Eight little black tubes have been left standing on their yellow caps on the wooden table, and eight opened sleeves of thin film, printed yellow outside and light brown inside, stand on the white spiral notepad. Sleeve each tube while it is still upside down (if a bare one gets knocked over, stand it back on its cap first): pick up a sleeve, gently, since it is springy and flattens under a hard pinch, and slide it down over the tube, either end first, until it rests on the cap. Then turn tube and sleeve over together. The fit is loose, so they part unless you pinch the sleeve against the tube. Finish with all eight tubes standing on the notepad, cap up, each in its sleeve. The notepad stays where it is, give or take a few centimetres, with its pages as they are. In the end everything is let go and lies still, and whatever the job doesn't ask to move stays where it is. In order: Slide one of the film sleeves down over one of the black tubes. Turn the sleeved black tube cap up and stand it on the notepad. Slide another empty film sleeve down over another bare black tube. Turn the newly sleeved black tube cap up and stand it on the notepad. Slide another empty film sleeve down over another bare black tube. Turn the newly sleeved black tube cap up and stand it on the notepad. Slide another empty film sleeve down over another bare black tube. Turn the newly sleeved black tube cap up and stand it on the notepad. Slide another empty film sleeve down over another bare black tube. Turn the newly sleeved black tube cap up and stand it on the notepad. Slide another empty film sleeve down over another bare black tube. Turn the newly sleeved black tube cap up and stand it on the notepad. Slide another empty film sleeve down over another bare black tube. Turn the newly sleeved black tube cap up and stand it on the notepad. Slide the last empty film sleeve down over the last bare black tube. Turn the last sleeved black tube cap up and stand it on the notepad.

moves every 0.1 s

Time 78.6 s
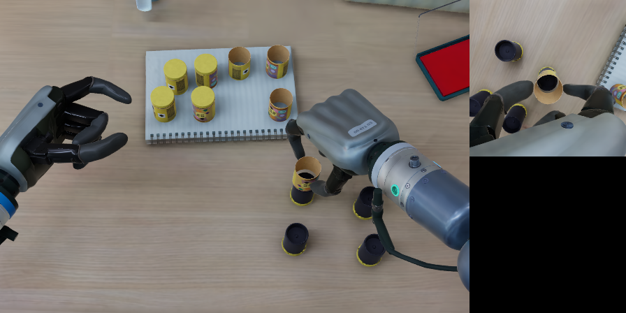C566 R524696335478597490458499591033e578597310 L470665337593464512499529596049e402613289

R501506498
R501505499
R500504501
R500504500
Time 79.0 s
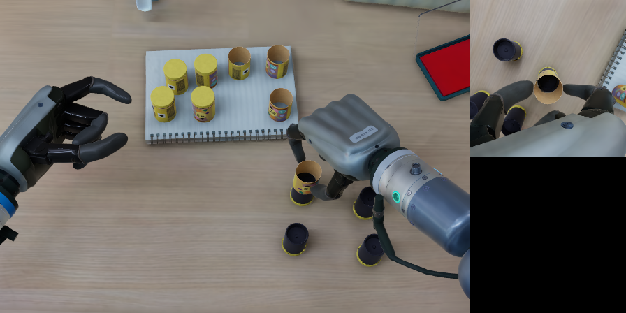C566 R524698335477597491458498591033e578600309 L470665337593464512499529596049e402613289

R500506499
R500508499
R500512499
R500516499
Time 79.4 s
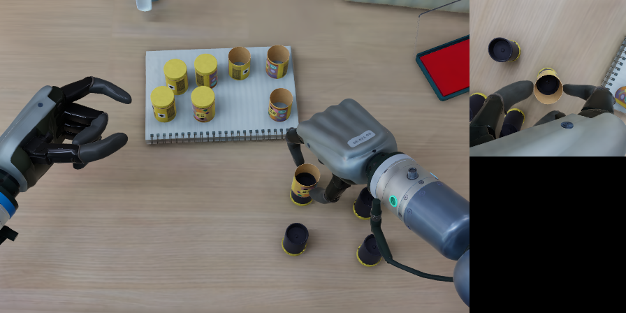C566 R524701335477597491458498591033e578603309 L470665337593464512499529596049e402613289

R500518499
R500518499
R500513499
R500509499
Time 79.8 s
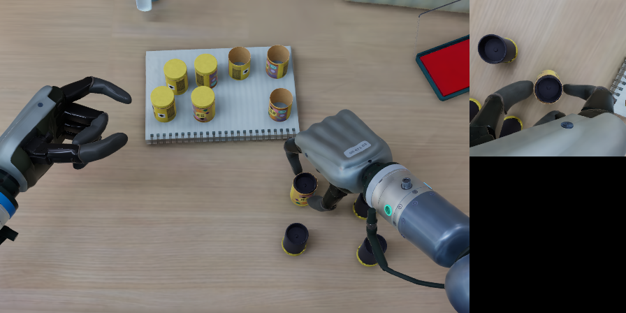C566 R524707335477597491458498591033e577608307 L470665337593464512499529596049e402613289

R500505500500500500495
R501503499500500500495
hold
hold
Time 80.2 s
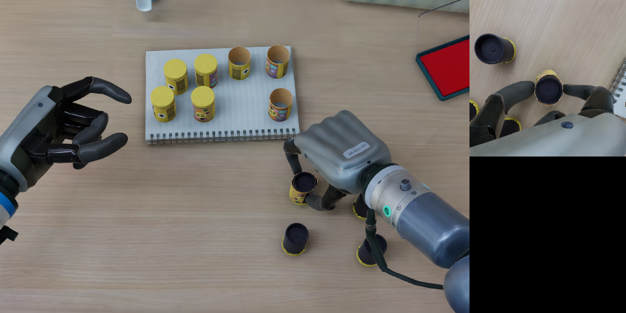C566 R524708335477597492458498591030e577609306 L470665337593464512499529596049e402613289

R501496499
R501491499
R500481500497503507500
R499475502495506514500
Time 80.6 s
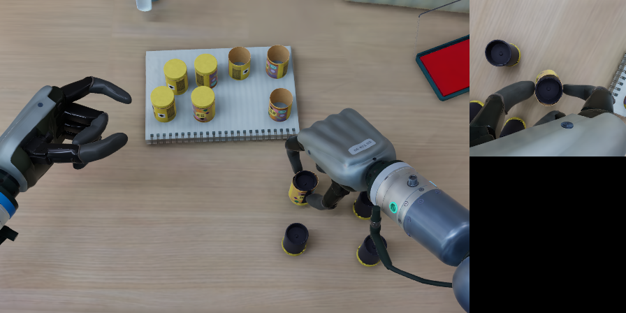C566 R524703334470595489461499592030e579606307 L470665337593464512499529596049e402613289

R499473503494507516500
R497474502494507517500
R495474502494506517500
R495475502494506516500
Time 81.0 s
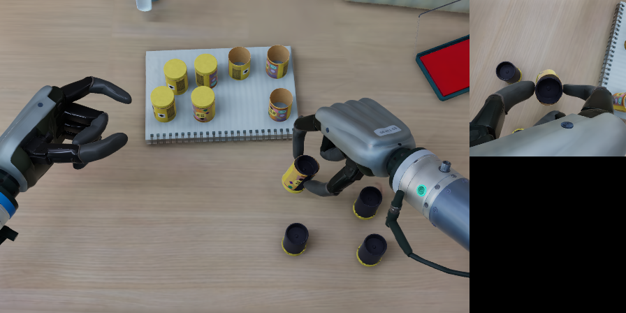C566 R522693335446583484470499596030e586602305 L470665337593464512499529596049e402613289

R492475502495506516500 L507501500
R490476502494507517500 L514503500
R488476502494507517500 L518503500
R488477503495506516500 L518503501
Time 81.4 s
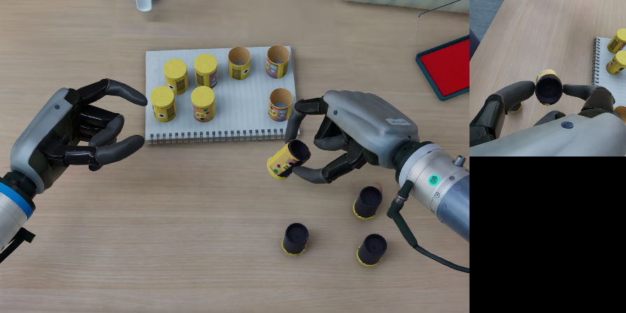C566 R518684335427566483480502598030e589601303 L475666337593464511499528596049e404615289

R485478502494506517500 L516501501
R484478503494507517500 L514500501
R483480502494507517500 L512500501
R483481502494506518500 L511500500
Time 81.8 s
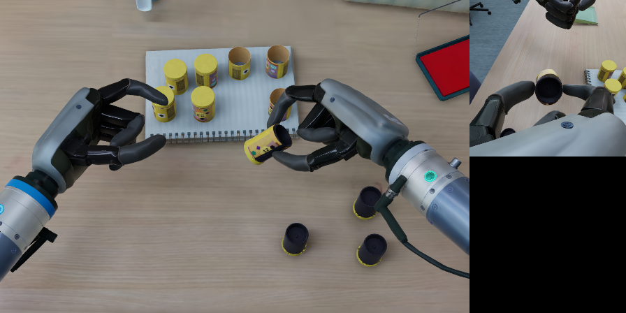C566 R511676336411544486488508599030e591604301 L481667337593464511499528596049e406617290

R484483502494506517500 L509499500
R486485502494507517500 L508499500
R487486502494507517500e502519488 L507499501
R489489502495506516500 L507499500
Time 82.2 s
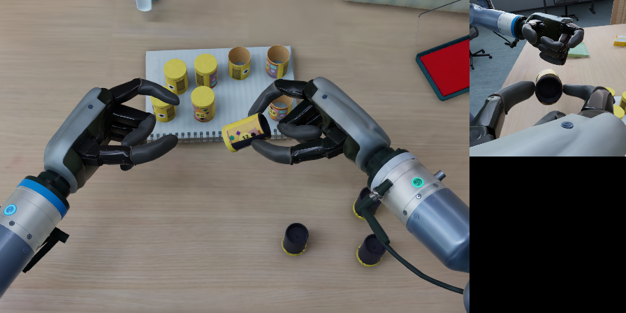C566 R506670337402520492494515599030e591610298 L484666337593464512499528596049e407618291

R493493501497504510500 L504500500
R494494501497504509500 L504500500
R495492502496505512500 L504500501
R495494501496504511500 L504499501
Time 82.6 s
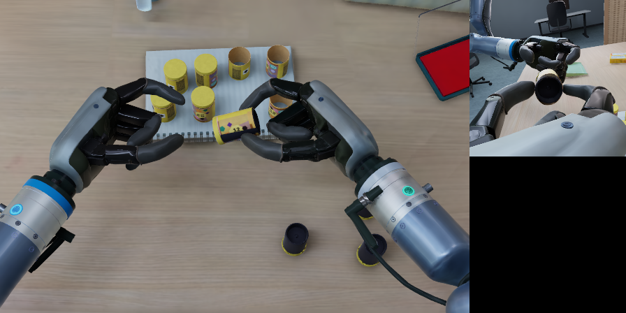C566 R503668337400505497498520598030e590615295 L485666337593464512499528596049e408618291

R495495501496505512500 L504499500
R495494502495506514500 L505499500
R497496500497504510500 L504499500
R498496501497505511500 L505499501
